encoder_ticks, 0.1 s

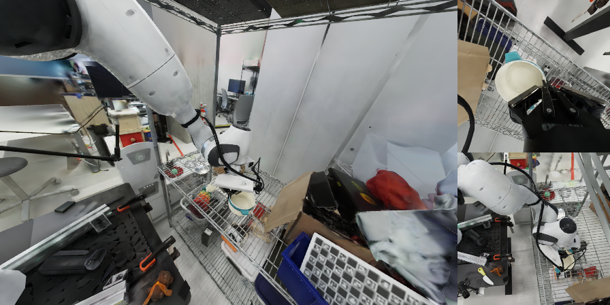R joints -9 40 -2 -103 3 144 -51, 641 -125 96, 0 0 -100, -61 79 0, 4. Camera 302 -380 576, 65 57 -50, 70 -70 11
1940,2504,2027,876,2081,3682,1468,4

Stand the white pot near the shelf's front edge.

1947,2437,2024,723,2078,3768,1472,0
